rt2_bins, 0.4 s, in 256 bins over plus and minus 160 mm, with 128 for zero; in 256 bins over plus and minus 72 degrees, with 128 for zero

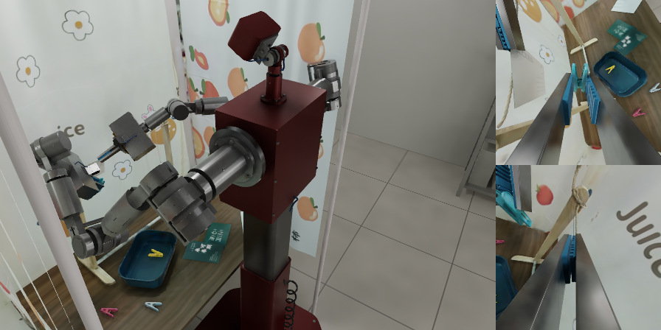R 549 171 438, 42 80 -44, 81 -10 58, 1. L 485 250 408, 22 -59 -78, -87 24 -43, 14. Camera -437 756 1142, 46 -68 -58, -83 -56 0

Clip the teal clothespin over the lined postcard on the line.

0 128 128 128 128 128 128 255 147 118 194 101 116 126 223
